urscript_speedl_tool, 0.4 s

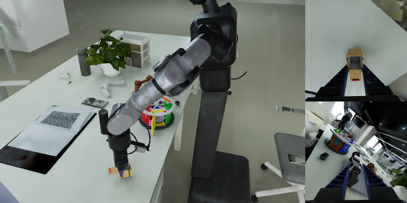R 136 718 1383, -71 0 -70, -53 -65 54, 41. L -138 796 678, 1 100 -1, 23 -1 -97, 40. Camera 834, 0 54 84, 100 0 0

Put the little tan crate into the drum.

speedl(in_tool([0.000, 0.000, 0.000, 0.00, 0.00, 0.00]), a=5) # right
rq_move(151) # right
speedl(in_tool([0.000, -0.002, 0.034, 0.02, 0.01, 0.00]), a=5) # left
rq_move(158) # left
